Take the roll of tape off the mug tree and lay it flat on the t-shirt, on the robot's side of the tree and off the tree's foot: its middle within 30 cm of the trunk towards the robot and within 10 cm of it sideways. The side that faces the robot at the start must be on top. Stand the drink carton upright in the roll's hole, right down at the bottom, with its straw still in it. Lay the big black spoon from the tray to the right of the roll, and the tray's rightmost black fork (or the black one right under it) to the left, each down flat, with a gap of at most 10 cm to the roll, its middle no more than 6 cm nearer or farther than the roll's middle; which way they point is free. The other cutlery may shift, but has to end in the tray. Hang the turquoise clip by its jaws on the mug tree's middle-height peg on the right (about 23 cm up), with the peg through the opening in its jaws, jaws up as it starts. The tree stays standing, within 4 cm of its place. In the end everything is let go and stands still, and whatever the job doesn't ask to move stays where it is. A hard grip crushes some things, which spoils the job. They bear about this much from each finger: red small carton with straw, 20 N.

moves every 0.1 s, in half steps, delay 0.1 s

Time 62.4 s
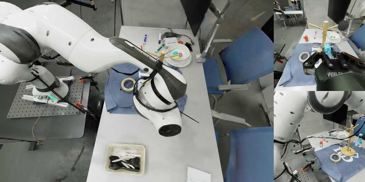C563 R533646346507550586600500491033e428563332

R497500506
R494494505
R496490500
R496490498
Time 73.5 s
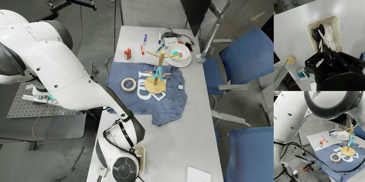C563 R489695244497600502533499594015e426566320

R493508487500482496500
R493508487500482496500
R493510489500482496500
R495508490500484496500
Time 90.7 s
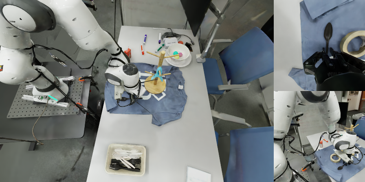C563 R492711344500600501491499600029e423555356

R494496501
R496496500
R496496502
R498494502
R498496502
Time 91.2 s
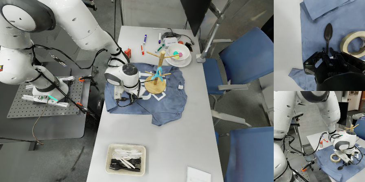C563 R491711344500600501491499600029e422555356

R500464502
R500434500
R498392498500500502485
R494358497500500502485
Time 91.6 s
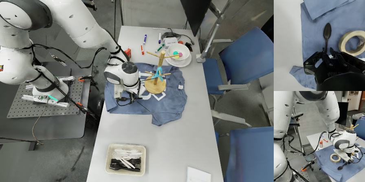C563 R492707344502600501491499600028e419552356

R489386495498500504487
R487424493
R485470492
R489500489494500505500
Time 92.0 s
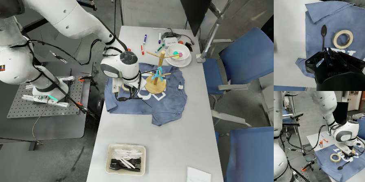C563 R492690345502600503491497600014e409543355

R493512487492500505500
R499512486492500505500
R503510488494500503500
R505508491
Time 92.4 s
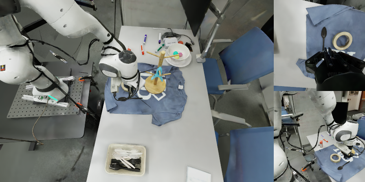C563 R490690345501600502491498600014e408542355

R507506493
R510502495
R510500499
R508498501
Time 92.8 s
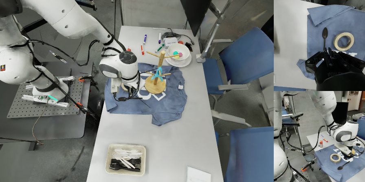C563 R490691344500600501491499600014e409543355

R504500502
hold
hold
hold
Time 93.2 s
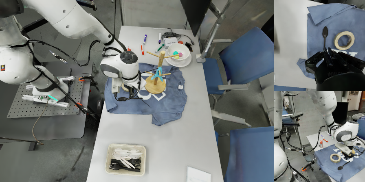C563 R491691344500600501491500600014e409543355

hold
R501498494e502500498
R507500475502502500500e505502491
R518500446506504497500e512508481
R527504409507506493500e521512468
R535506372511508489500e529518455
R536510341513510487500e534524442
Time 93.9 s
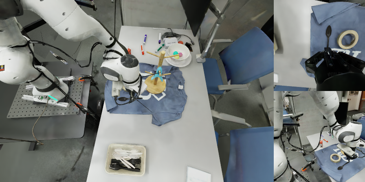C563 R493690336502600501493499600014e410544352

R535512315512510483500e537528432
R529514296510510479500e536532422
R519514281507512475500e533536414
R506516270505512471500e529538409
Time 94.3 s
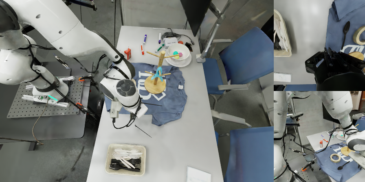C563 R496691304510599506500494600014e415548341

R492516266501512472500e522538405
R476516269497512472500e514540404
R463516279493512473500e508538405
R455516296491512473500e501536411
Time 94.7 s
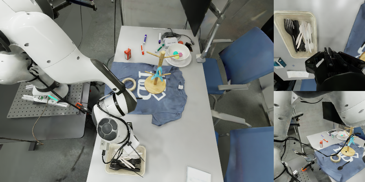C563 R492693272520598505505493600014e417552329

R451514320490512477500e496534420
R454512348488510479500e493530430
R464510383488508483500e492524445
R480508424491506487500e494518462
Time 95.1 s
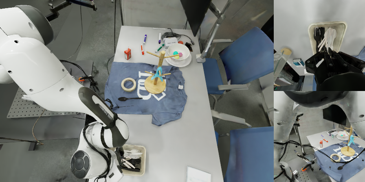C563 R482694242530595499511497599014e416556317

R496506460495504490500e498512478
R508504485495502492500
R514502495497500492500
R512502497497500492500
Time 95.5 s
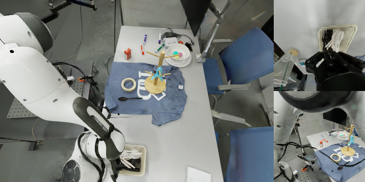C563 R480695237531595498512498599014e416558314

R508502495497500492500
R505502493497502492500
R501502494497502494500
R500502496
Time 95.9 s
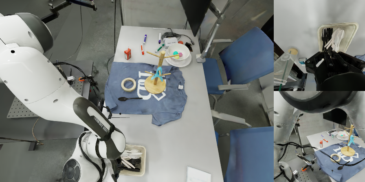C563 R481695237533594497513499599014e416558314

hold
hold
hold
hold
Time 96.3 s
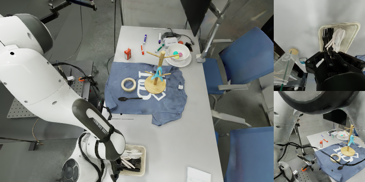C563 R481695237534594496513499599014e416558313

hold
R510514495500500500486
R519530488500502500486
R519550486500502500488
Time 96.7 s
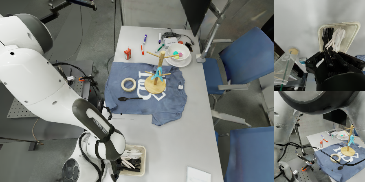C563 R482696237535594496513499599007e416559313

R513566487
R507556489
R503538490
R503516492
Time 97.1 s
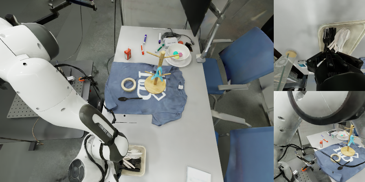C563 R483703236534594496514499599001e419563311

R505500493
R506500495
R502506500
R498514502
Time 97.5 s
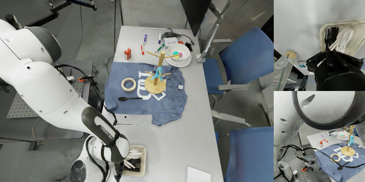C563 R484704235535594496514499599001e420565310

R496520502
R496518502
R498514500
R498510504
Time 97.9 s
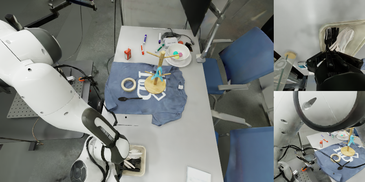C563 R484705235535594496514499599001e420566309

R499508510
R499506514
R498506518
R495506515
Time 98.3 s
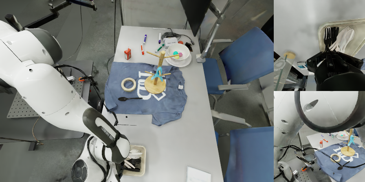C563 R485706236535594496514499599001e420566309

R493506513
R489494511
R489480509
R484466506500500504514
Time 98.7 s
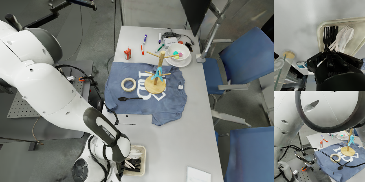C563 R485706236535593496514499599001e420566309

R480452502500500504514
R478458504500500504512
R477468512
R476482521503498506500
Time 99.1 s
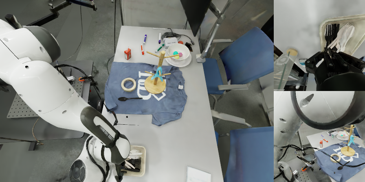C563 R486702234537593494515501599015e419565310

R474492525505498508500
R474494525505498508500
R476494525505498508500
R480492520503498506500
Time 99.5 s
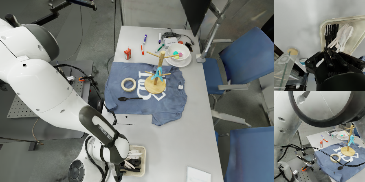C563 R485701234536593495514500599014e419564310

R488490515
R493492509
R496496502
hold
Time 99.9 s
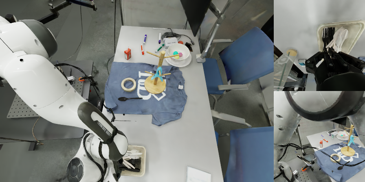C563 R483699237534594496513499599014e418561312

R502504496
R502506496
R504506496
R504506496
R504506496
R504506496
R504506496
R504506496
R504504496
R504504496
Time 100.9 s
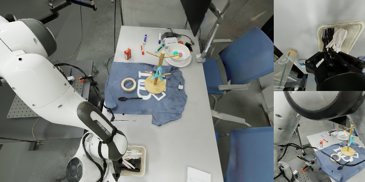C563 R482700237534594496514499599014e418561312

R506502495
R506500495
R506500495
R504500496
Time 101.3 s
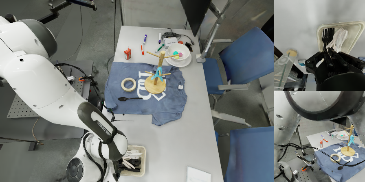C563 R483700237534594496514499599014e418562312

hold
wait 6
R499508494
R499518488
R499528488
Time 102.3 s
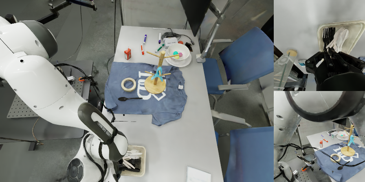C563 R483700236534594496514499599014e418562311

R499536490
R499530492
R501520494
R503508494
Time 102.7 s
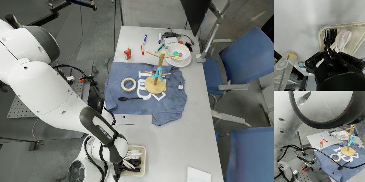C563 R482705235534594497515498599014e419565309

R504500496
R504496496
hold
hold
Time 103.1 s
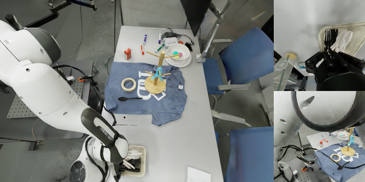C563 R483705235534594496514499599014e419566309

hold
R500506502
R500510502
R500516502
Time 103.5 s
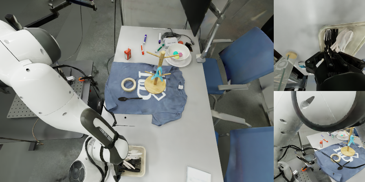C563 R483705234535594496514500599014e420566309

R498520502
R500516500
R500512498
R502506498
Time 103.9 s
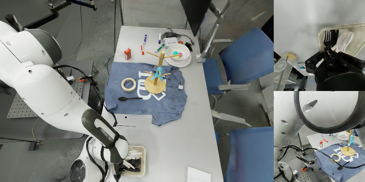C563 R482707235534594496514500599014e420566309

R500504498
R500504498
R500504498
R500504498500502500486
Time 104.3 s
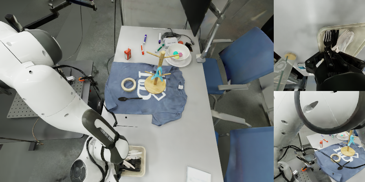C563 R483707235535594496514500599014e420567309

R500504498500502500486
R500504498500500502488
hold
hold
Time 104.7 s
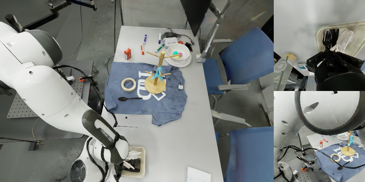C563 R483707235535594495514500599000e420567308

hold
hold
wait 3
R498488500
R496476500
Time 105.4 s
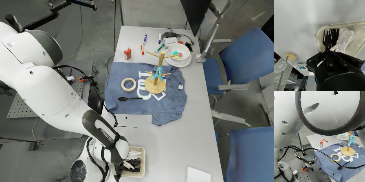C563 R483707235535594495514500599001e420567308

R498454502
R498434504
R501402510
R501378514
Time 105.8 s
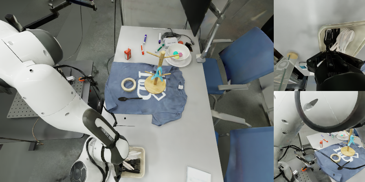C563 R483705233533594494514501599001e420566310

R498396520
R491424527506502497500
R485456530506502497500
R483478528
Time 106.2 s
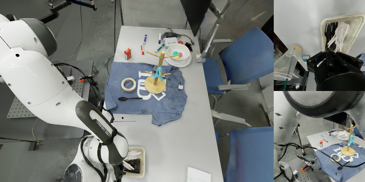C563 R485692231535594494514501599001e418560313

R485484526
R488484523
R492480521
R496480517
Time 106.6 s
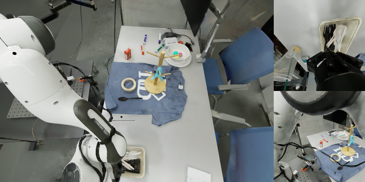C563 R483693233534594495514500599001e417559314

R497484510
R499492506
hold
R502506498
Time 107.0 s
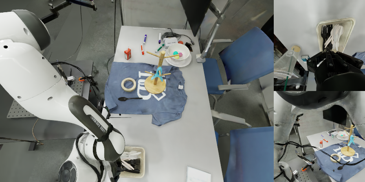C563 R482690235535594496514499599001e415556315

R502508496
R504506496
R504506496
R504506496
R503506494
R503506494
R503506494
R505504493
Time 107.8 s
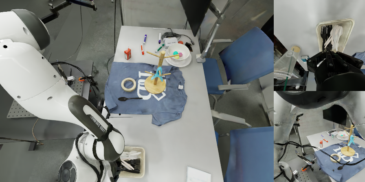C563 R482690235534594496514499599001e415556315

R505502493
R505500493
R504500496
R502500496
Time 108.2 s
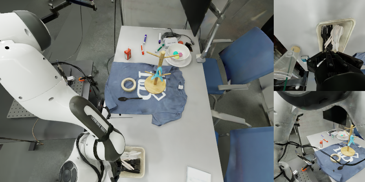C563 R482691235534594496514499599001e415557315

hold
hold
hold
R495518494500496500514
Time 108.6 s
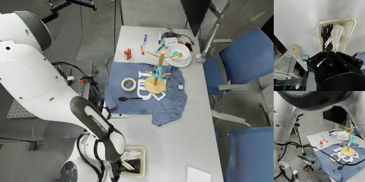C563 R483691235534594496514499599001e415557314

R493536493500492500512
R495538490500492500511
R497544490500490500500
R501540490500490498500
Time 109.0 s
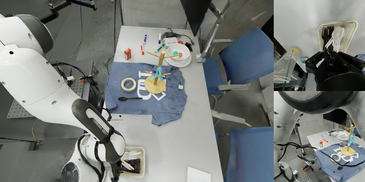C563 R481694234533594497513499599013e416559313

R503530494500490496500
R506526495500492496500
R506520497499494494500
R508518497499496494500
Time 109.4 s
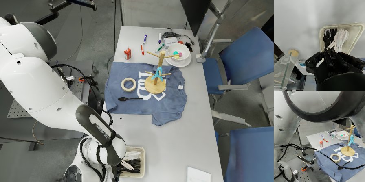C563 R481700233532595498510499600013e418562310

R508518497499498494500
R508518497497498494500
R508518497497498494500
R508516497497498492500
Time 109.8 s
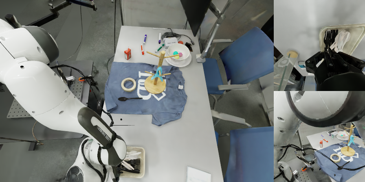C563 R481702233531595498509499600013e418564309

R508510497499498492500
R506506497499500492500
R506500497499500494500
R506498499499500494500
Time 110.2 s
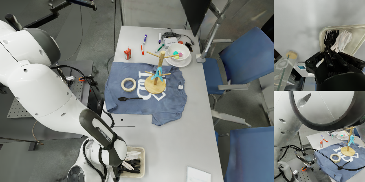C563 R481704233532595498509499600013e419565309

R508498499499498494500
R506498501499498494500
R506498501499498494500
hold
